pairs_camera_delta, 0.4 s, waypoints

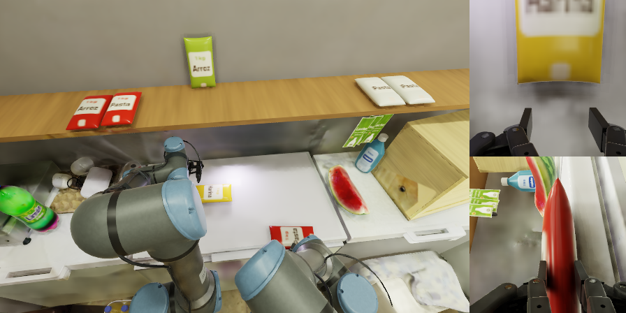R 249 389 912, 55 -62 55, 0 66 75, 27. L -234 156 1048, 0 66 75, 6 75 -66, 57. Camera 973, 0 -66 -75

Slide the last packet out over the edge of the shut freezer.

R: position x=-9 y=-22 z=-15 grip=-27 | L: position x=+0 y=+0 z=+0 rotation rx=+0.0 ry=-0.1 rz=-0.1 grip=+1
